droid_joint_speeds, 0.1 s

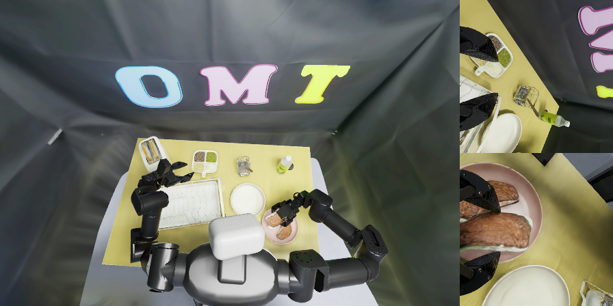R joints -42 -75 70 -112 1 -7 67, 264 -245 62, -25 34 -91, 80 60 0, 71. L joints -7 28 13 -139 -19 74 -83, 449 243 286, 56 -60 -58, -73 -68 0, 55. Camera 46 9 1357, 43 3 -90, 6 -100 0

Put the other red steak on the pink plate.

[-0.01, -0.02, -0.01, 0.00, -0.01, -0.02, 0.01, 0.67, 0.00, 0.00, 0.00, 0.00, 0.00, 0.00, 0.00, 0.40]
